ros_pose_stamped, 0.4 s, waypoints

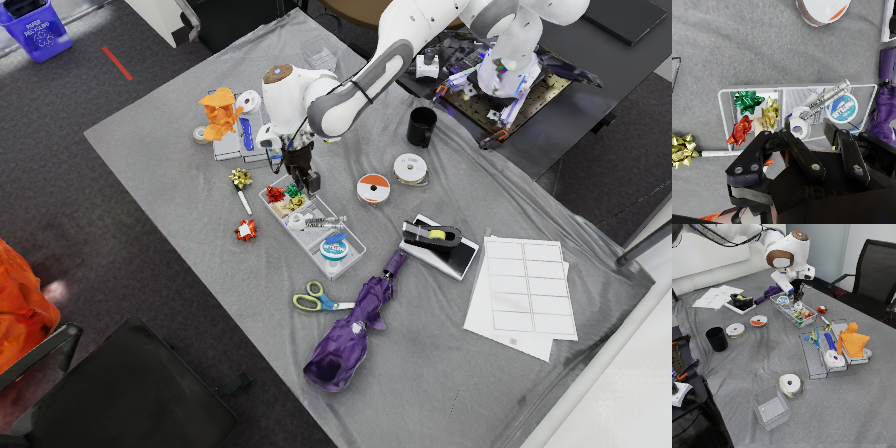R 764 -77 129, 9 29 -95, 3 96 29, 52. Camera 1107 418 1129, -30 -33 -89, -74 67 0
pose: {position: {x: 0.7636, y: -0.0774, z: 0.1295}, orientation: {x: 0.022, y: 0.988, z: 0.146, w: 0.044}}
gripper: {position: 0.0519}

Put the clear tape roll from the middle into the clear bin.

pose: {position: {x: 0.7763, y: -0.0501, z: 0.0599}, orientation: {x: 0.044, y: 0.986, z: 0.154, w: 0.044}}
gripper: {position: 0.0522}
